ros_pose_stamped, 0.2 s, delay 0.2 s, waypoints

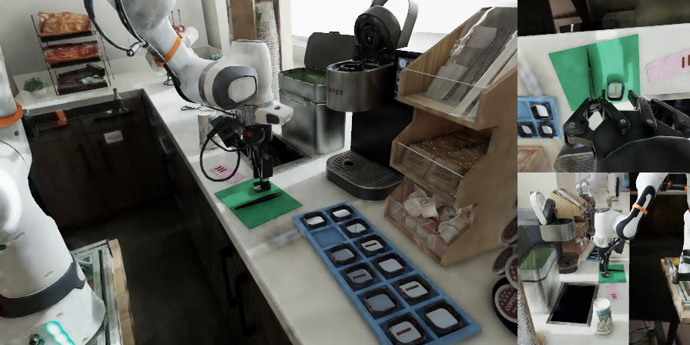R 490 134 29, -1 0 -100, 13 99 0, 56. Camera 193 -551 468, 34 80 -49, 89 -44 -9
pose: {position: {x: 0.4900, y: 0.1337, z: 0.0295}, orientation: {x: -0.064, y: -0.998, z: 0.001, w: 0.003}}
gripper: {position: 0.0558}

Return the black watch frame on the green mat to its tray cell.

pose: {position: {x: 0.4918, y: 0.1328, z: 0.0195}, orientation: {x: -0.064, y: -0.998, z: 0.000, w: 0.000}}
